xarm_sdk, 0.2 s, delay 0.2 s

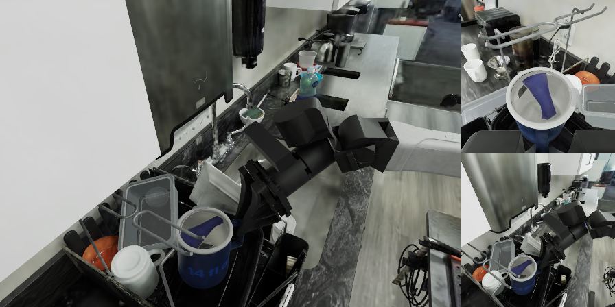R 548 249 401, 52 74 -43, 81 -58 -2, 11. Camera 420 497 784, 40 -68 -61, -87 -49 -2
arm.set_servo_cartesian([547.6, 248.5, 401.5, -177.8, -64.7, 52.3])
arm.set_gripper_position(132)

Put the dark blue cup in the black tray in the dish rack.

arm.set_servo_cartesian([542.2, 260.7, 387.6, -182.5, -63.3, 58.3])
arm.set_gripper_position(0)
